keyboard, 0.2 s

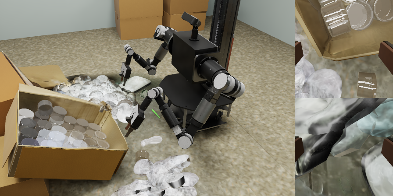R -218 1192 1990, -26 96 -9, -33 0 94, 74. L -123 1055 1182, -52 84 -16, -7 15 99, 74. Camera 1391, 0 56 83, 100 0 0

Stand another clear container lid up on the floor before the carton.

L> a22 f21 s4 i1 q5 l1 x1
